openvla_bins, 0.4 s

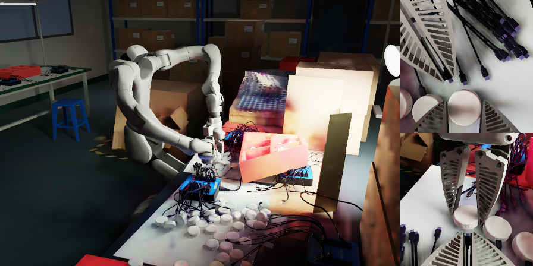R 82 159 1936, 17 27 95, 99 -6 -16, 8. L 91 144 1997, 3 98 19, -82 -8 57, 48. Camera 845, 0 -94 -34

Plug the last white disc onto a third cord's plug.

129 127 130 126 127 126 0 128 128 128 128 128 128 9
